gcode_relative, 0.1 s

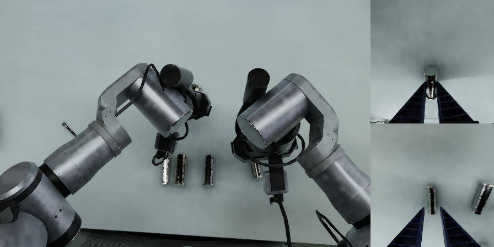R 357 -123 42, -15 -4 -99, -20 98 -1, 31. L 482 23 17, 25 -20 -95, 29 95 -12, 20. Camera 141 14 1122, 25 2 -97, 6 -100 0

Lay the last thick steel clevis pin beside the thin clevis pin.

T1 G91 G1 X1.9 Y-1.9 Z0.7 A-0.3 B-0.3 C0.2 S30.7
T2 G91 G1 X-1.3 Y5.0 Z17.5 A0.7 B-0.1 C-2.4 S0.0
